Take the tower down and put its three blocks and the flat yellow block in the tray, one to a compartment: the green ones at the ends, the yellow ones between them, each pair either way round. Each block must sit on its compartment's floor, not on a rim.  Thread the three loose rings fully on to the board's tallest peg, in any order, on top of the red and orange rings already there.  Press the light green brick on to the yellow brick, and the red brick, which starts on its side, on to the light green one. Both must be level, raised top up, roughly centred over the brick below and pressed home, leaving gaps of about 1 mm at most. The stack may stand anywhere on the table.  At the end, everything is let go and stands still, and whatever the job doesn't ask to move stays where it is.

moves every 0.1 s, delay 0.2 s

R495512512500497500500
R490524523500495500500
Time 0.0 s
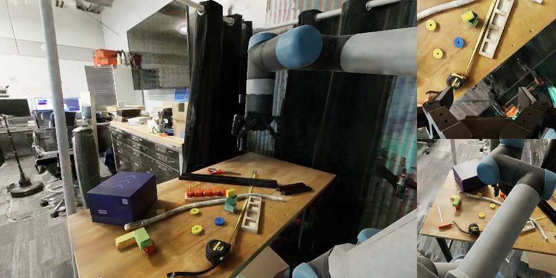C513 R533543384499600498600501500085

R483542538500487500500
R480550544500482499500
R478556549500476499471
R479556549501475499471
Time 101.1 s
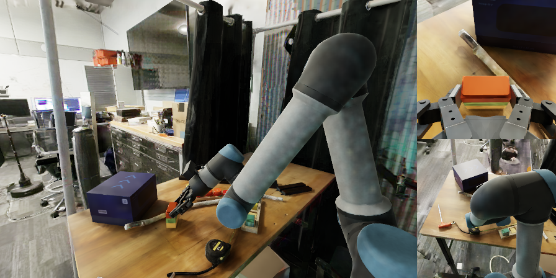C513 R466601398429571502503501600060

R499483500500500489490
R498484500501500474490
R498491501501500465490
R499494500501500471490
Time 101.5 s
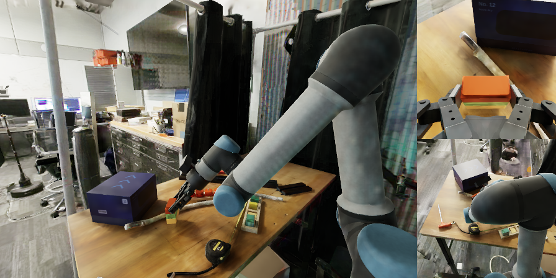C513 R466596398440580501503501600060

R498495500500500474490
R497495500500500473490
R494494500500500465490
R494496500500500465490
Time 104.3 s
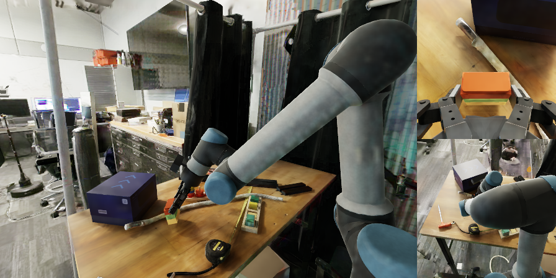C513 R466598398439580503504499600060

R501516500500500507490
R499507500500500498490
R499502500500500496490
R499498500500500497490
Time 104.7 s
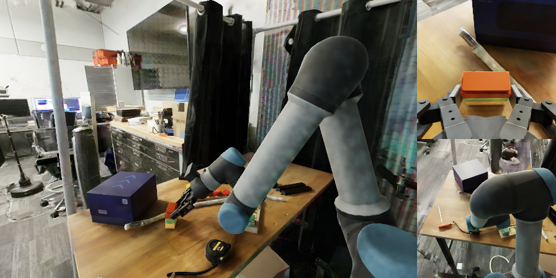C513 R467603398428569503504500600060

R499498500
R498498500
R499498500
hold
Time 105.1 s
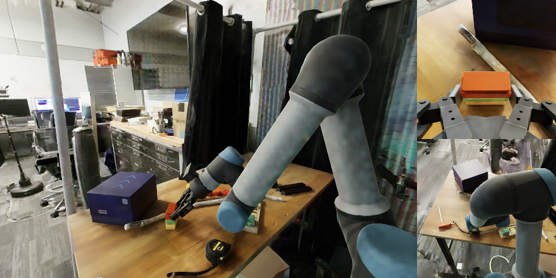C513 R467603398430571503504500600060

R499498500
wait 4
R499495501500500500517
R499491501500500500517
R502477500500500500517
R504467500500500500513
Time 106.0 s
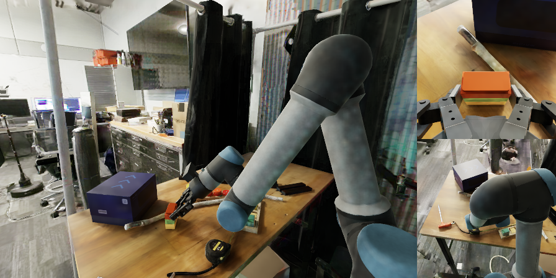C513 R466602398430572503504500600064

R510458500
R514457500
R511475500
R506495500
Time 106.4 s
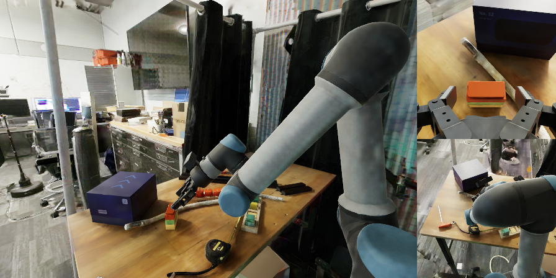C513 R469589398430572503504500600077

R501507501
R502505500
R501503500
R501503500
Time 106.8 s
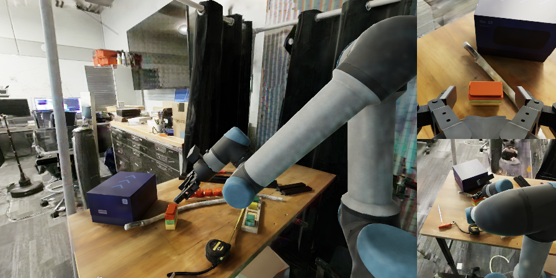C513 R470587398430571503504499600077

R501503500
R501503500
R501502500
hold
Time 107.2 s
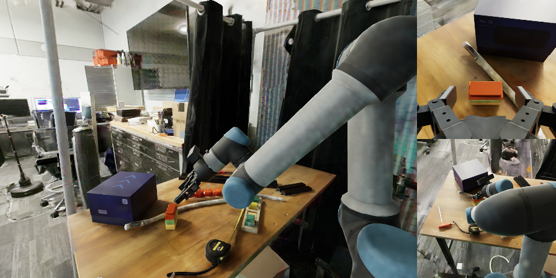C513 R470587398430571503504499600077

hold
hold
hold
hold
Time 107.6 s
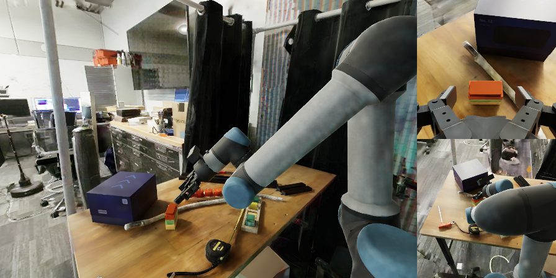C513 R471587398430571503504500600077

hold
hold
hold
hold
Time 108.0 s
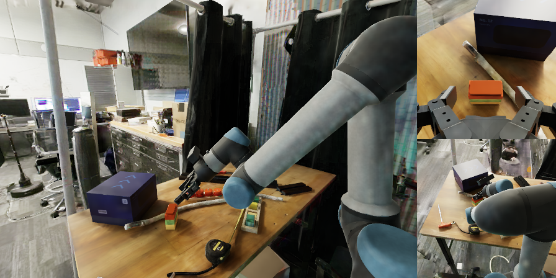C513 R471587398430571503504500600077

done
